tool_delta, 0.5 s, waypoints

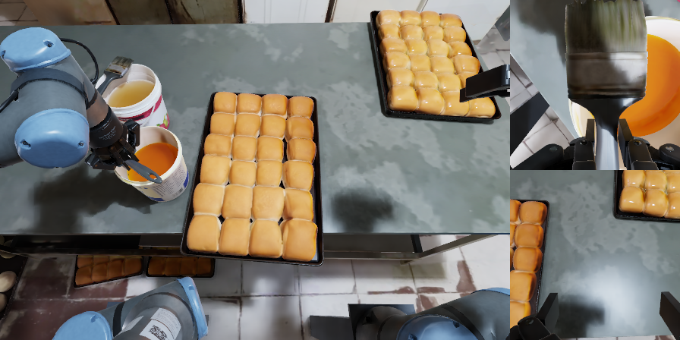R 377 331 307, 2 87 49, 100 -1 -3, 88. L -311 549 317, 0 100 -1, 55 1 84, 23. Camera 753, -1 88 47, 100 2 0

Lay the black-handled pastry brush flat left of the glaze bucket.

L645435515500500538478
